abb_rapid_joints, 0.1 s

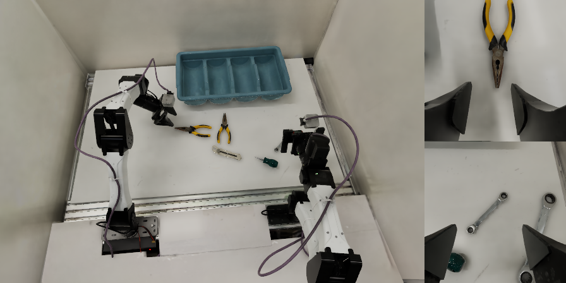R joints -9 30 19 -12 -3 -6, 252 -338 147, 92 -8 -39, -6 -100 7, 85. L joints -6 139 117 -76 56 99, 435 136 73, -16 -82 -56, -98 20 0, 54. Camera -179 10 979, 47 -3 -88, -9 -100 -1
T_ROB_R: MoveAbsJ [-9.0,30.0,18.7,-11.9,-3.2,-5.8], vmax, fine, tool0;
T_ROB_R: g_MoveTo 85.0;
T_ROB_L: MoveAbsJ [-5.9,139.2,117.4,-75.6,56.1,98.9], vmax, fine, tool0;
T_ROB_L: g_MoveTo 54.4;

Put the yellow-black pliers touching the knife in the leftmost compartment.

T_ROB_L: MoveAbsJ [-6.1,139.3,118.6,-79.2,59.1,100.4], vmax, fine, tool0;
T_ROB_L: g_MoveTo 54.2;
